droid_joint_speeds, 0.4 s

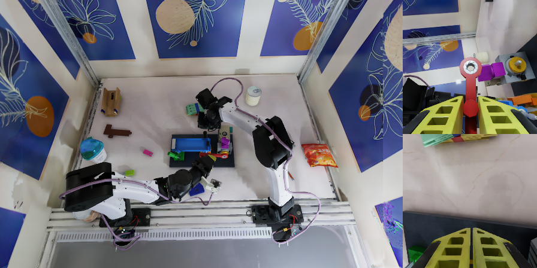R joints 36 118 94 -45 -2 39, 386 -25 74, 26 24 -94, -2 -97 -25, 0. L joints -76 84 26 48 -30 90, 179 -51 162, 69 -70 -16, -6 17 -98, 13. Camera -169 -15 949, 51 1 -86, -2 -100 -2

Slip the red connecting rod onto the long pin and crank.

[0.00, 0.00, 0.00, 0.00, 0.00, 0.00, 1.00, -0.04, 0.69, -0.07, 0.72, 0.03, 0.03, 1.00]
